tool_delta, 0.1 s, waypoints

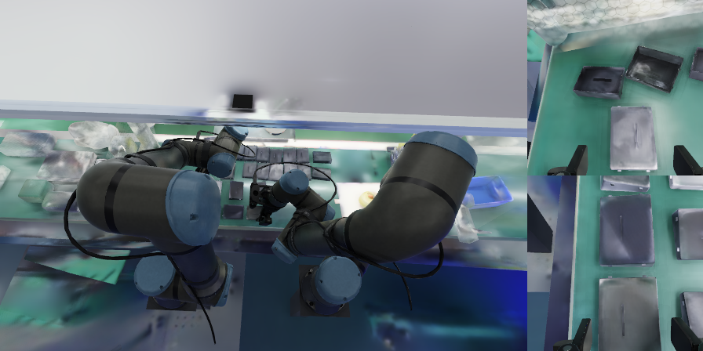R -9 992 406, -37 93 9, 3 -8 100, 68. L -252 941 518, -58 80 -12, 4 18 98, 75. Camera 1023, 1 87 49, 100 -1 0

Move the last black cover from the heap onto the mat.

R504502480499500502499 L500500501500500500499
